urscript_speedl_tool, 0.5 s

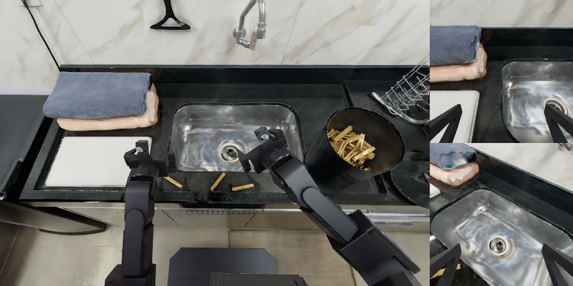R 106 581 315, -43 45 78, 83 -15 54, 99. L -192 617 311, 2 36 93, 100 -1 -2, 99. Camera 931, -1 88 47, 100 1 0

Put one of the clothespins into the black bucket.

speedl(in_tool([-0.150, -0.011, -0.030, 0.16, -0.57, -0.34]), a=5) # right
rq_move(2) # right
speedl(in_tool([0.000, 0.000, 0.000, 0.00, 0.00, 0.00]), a=5) # left
rq_move(2) # left
